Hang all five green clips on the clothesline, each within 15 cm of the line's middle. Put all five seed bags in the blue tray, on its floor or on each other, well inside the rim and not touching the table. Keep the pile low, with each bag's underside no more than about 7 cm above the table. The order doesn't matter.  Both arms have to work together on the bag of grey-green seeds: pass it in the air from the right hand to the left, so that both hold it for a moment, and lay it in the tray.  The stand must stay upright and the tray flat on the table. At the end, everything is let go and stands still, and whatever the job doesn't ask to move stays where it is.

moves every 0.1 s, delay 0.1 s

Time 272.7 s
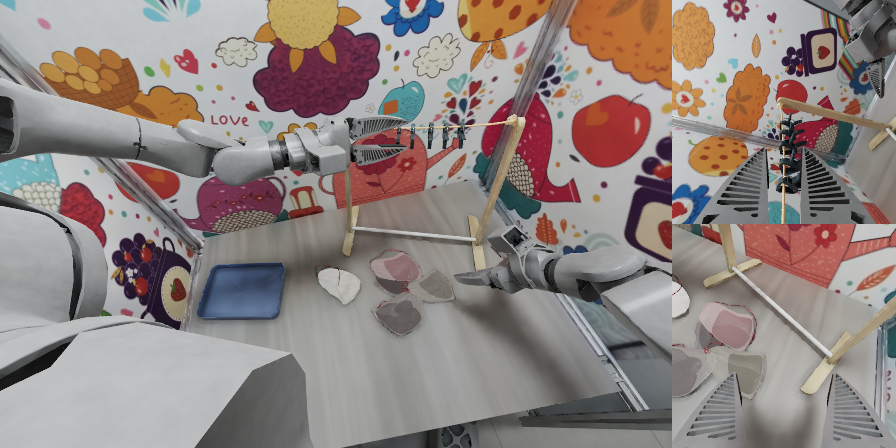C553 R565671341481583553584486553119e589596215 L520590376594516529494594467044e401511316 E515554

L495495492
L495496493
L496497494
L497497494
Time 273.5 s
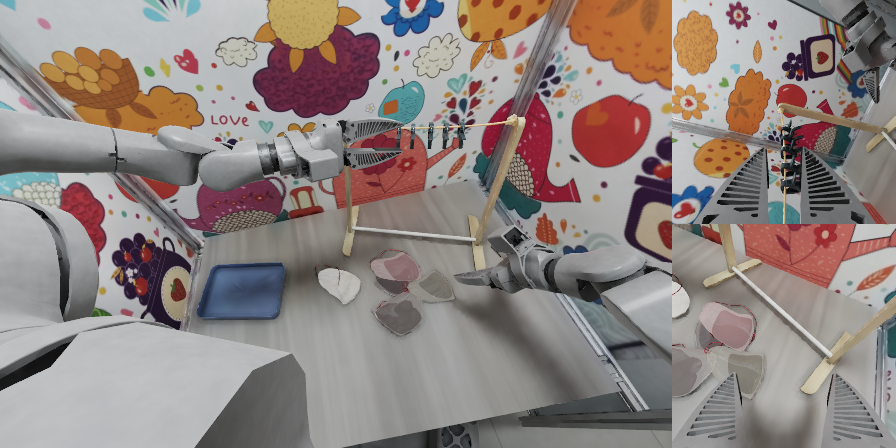C553 R565671341481583553584486553119e589596215 L517587371594517529494594467044e394511308 E515554

L497484494
L498486496
L499492497
L500498498
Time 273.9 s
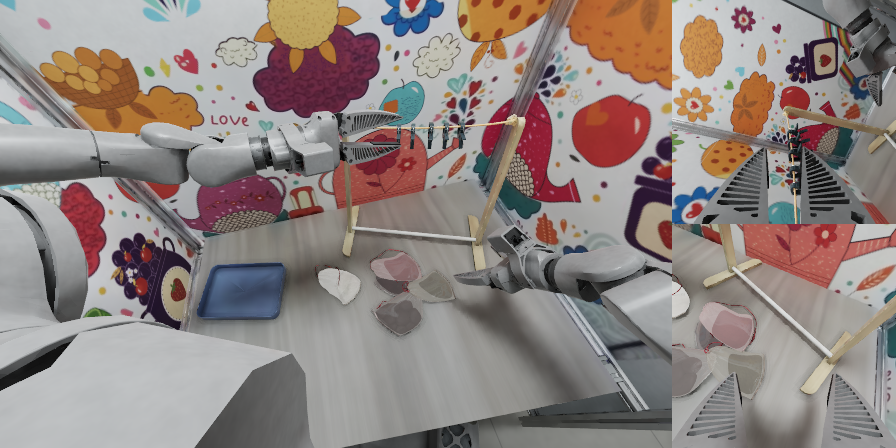C553 R565671341481583553584486553119e589596215 L516582369594516530494594467044e390511303 E515554

L500500498
L501501498
L501501498
L500501498
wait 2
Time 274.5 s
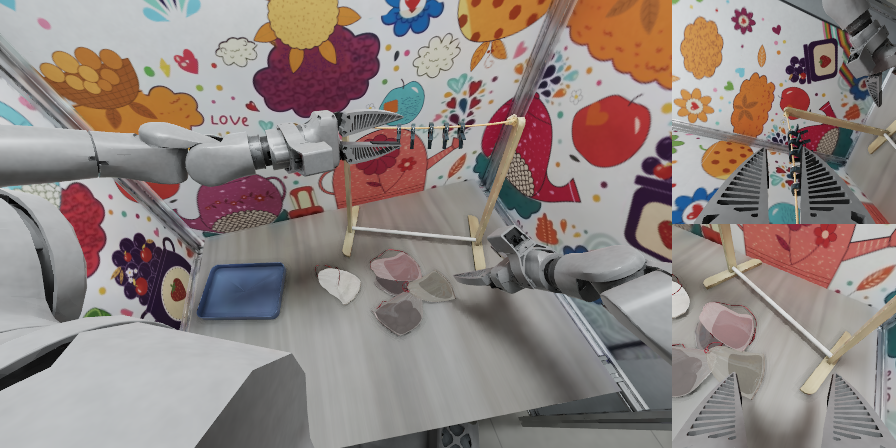C553 R565671341481583553584486553119e589596215 L516582369594517529494594467044e390511302 E515554

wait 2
L501504497500501501500e501499501
L504515488501504505500e504497505
L506532474503510511500e508493512
L506547462504515516500e514489518
L502561452505520520500e520487524
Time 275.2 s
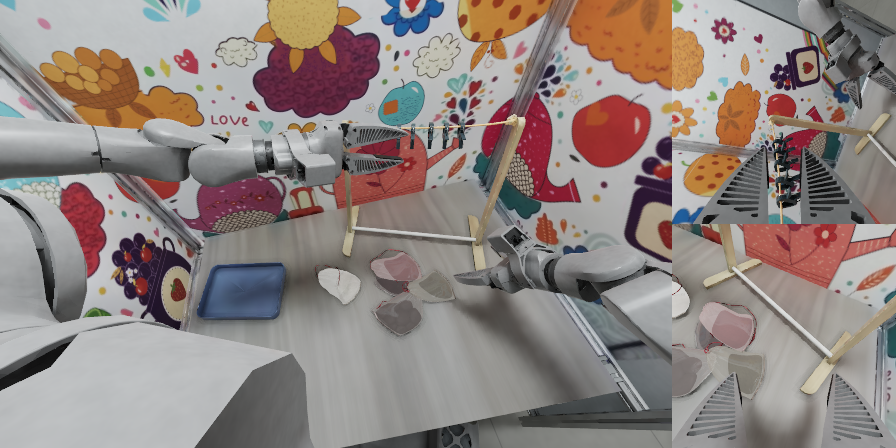C553 R565671341481583553584486553119e589596215 L518590362594526521481594471044e392509305 E515554

L494573441506525523500e526487529
L483581435507529525500e532487532
L469586433508533527500e539489535
L454587434509536529500e545491535
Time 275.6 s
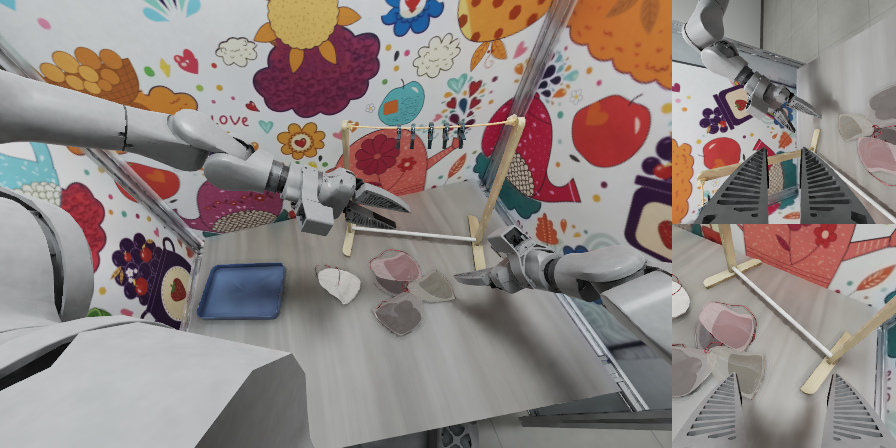C553 R565671341481583553584486553119e589596215 L513620338583556491444583496044e403504316 E515554

L440584440510539529500e552494534
L429577451510543528500e558499533
L423569466511546526500e563505530
L424560482512547523500e566509524
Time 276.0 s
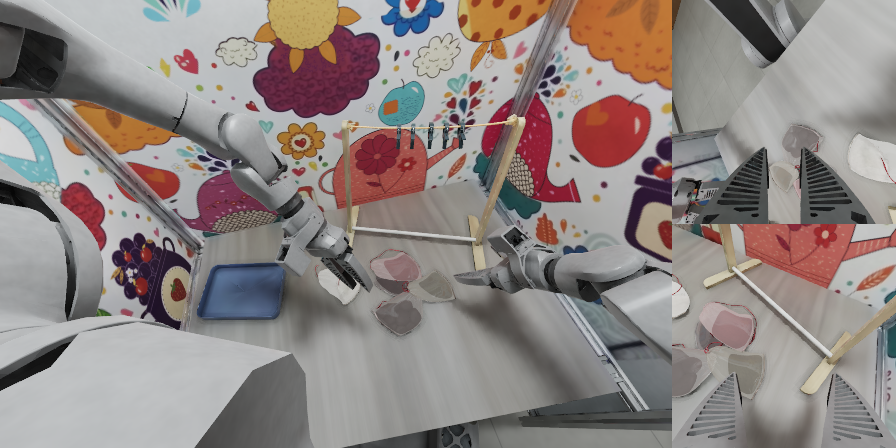C553 R565671341481583553584486553119e589596215 L486653318540585467429552547044e424503329 E515554

L431551498512548521500e568513519
L445542513512549518500e569518512
L462535523511549514500e568521506
L481531529510548511500e566523500
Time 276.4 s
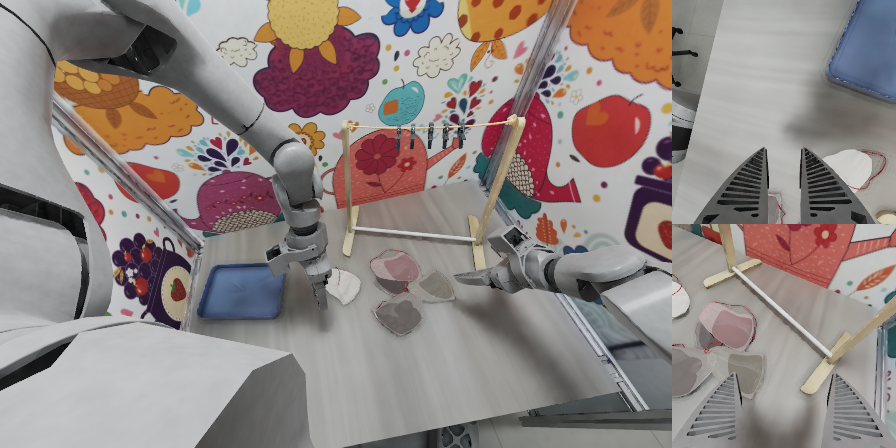C553 R565671341481583553584486553119e589596215 L460672321492596475469522593044e450507336 E515554

L500528530509546508500e562524494
L518525526508543504500e557523489
L530523520506539502500e550522486
L538521513505535500500e543520484
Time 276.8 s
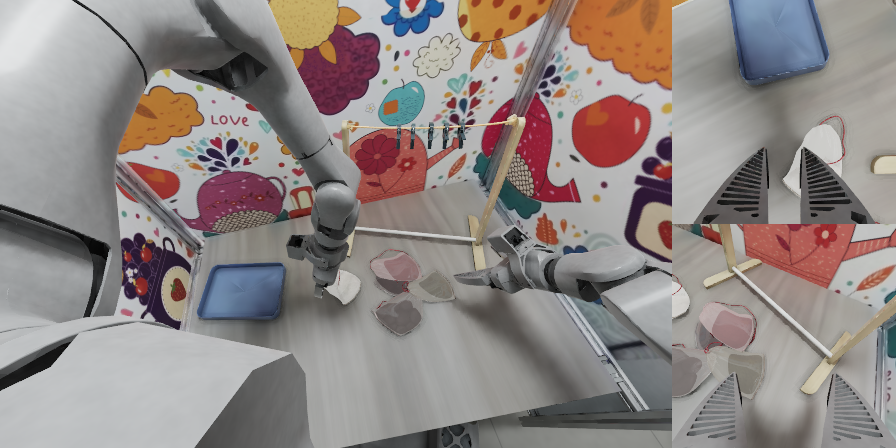C553 R565671341481583553584486553119e589596215 L462683335474597501530507595044e473515333 E515554

L541518506504530499500e536518484
L537515500503524498500e529514485
L530511498502518498500e521511488
L518507496500511499500e512507493
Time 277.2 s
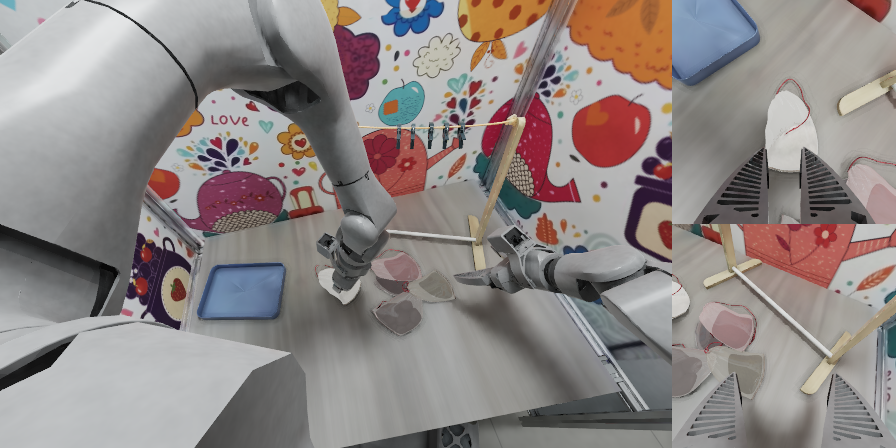C553 R565671341481583553584486553119e589596215 L477689339479596516565501576044e487521328 E515554

L508504496500504500500e505504497
L502502496
L500502496
L500501497
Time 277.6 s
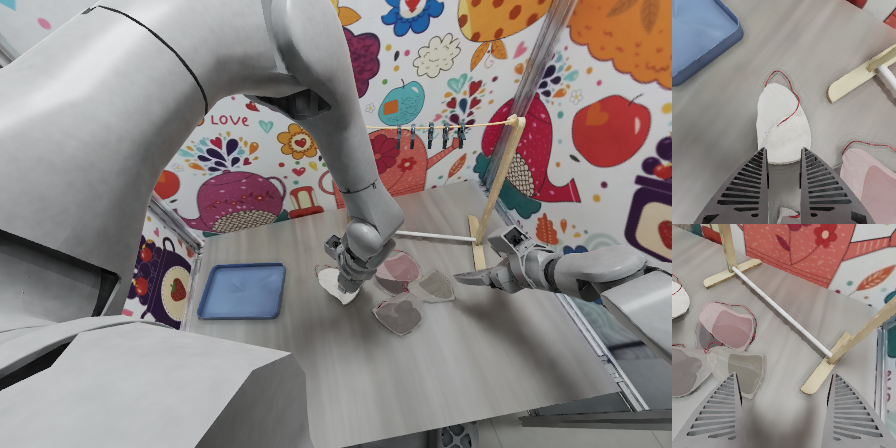C553 R565671341481583553584486553119e589596215 L480690339481596518569500572044e489523326 E515554

L501501497
L501501498
L500501498
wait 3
L500505500499500500539
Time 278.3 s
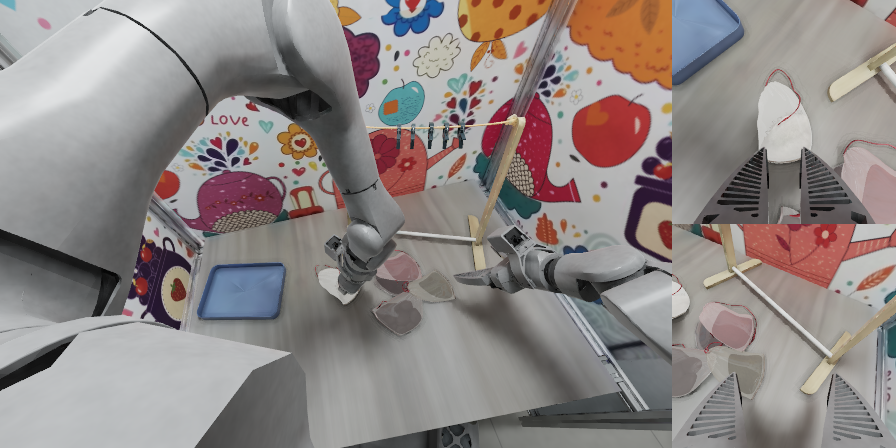C553 R565671341481583553584486553119e589596215 L480690338481596518569500572044e489523326 E515554

L500509501499499500539
L498511500499499500540e489512506
L498512499499500500540e486513507
L492513499499499501529
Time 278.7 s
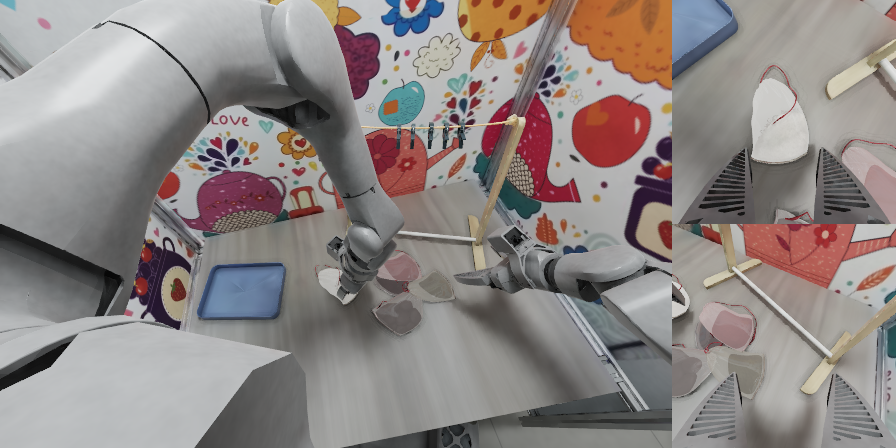C553 R565671341481583553584486553119e589596215 L481693340482597518569500572099e488526327 E515554

L493514499499499501512
L494515500
L495515499
L496515499e490515503
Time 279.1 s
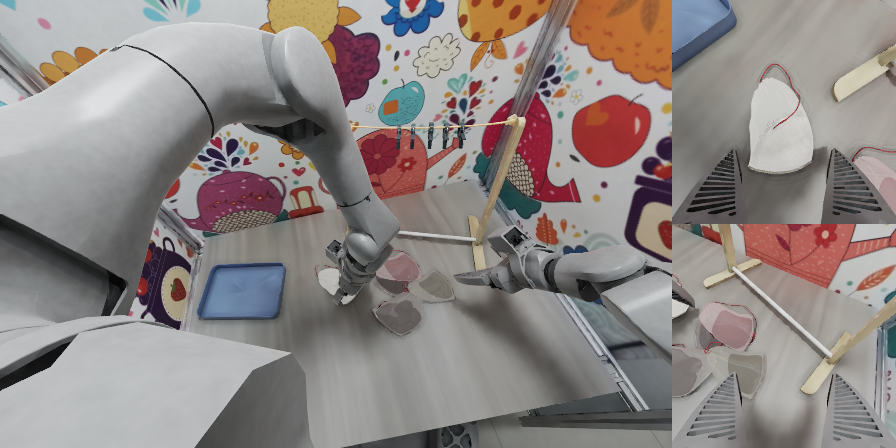C553 R565671341481583553584486553119e589596215 L479699341481597518569500573118e485532328 E515554

L496513498e488515504
L493507498
L495502498
L498500499500500501494
